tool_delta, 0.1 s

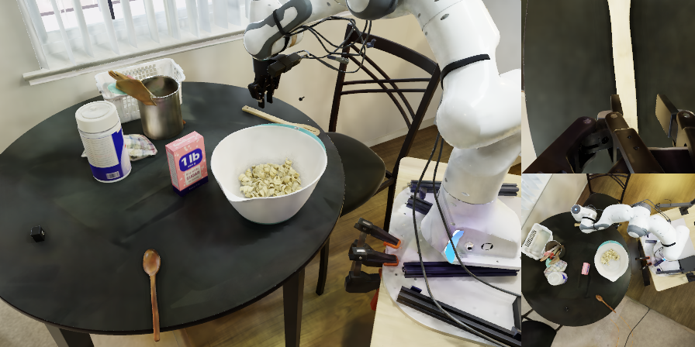R 13 772 1289, 3 100 0, -66 2 -75, 37. Camera 839, 0 64 77, 100 0 0

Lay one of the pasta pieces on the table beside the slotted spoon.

R556536424504500530489
